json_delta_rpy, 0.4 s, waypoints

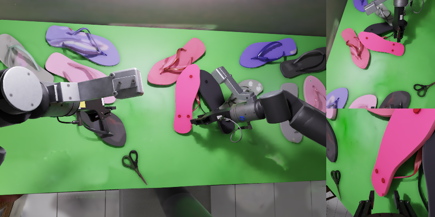R 319 -36 66, -13 55 -83, 32 -77 -56, 36. L 359 244 271, 8 -45 -89, -99 -17 0, 29. Camera 302 203 848, 7 -15 -99, -1 -99 15

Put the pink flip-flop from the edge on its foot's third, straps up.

{"right": {"position": {"x": -7.6, "y": 18.9, "z": -31.5}, "rotation": {"roll": 0.0, "pitch": 0.6, "yaw": 0.1}, "grip": 0.53}, "left": {"position": {"x": -0.1, "y": 0.1, "z": -0.1}, "rotation": {"roll": 0.1, "pitch": -0.1, "yaw": 0.0}, "grip": 0.43}}
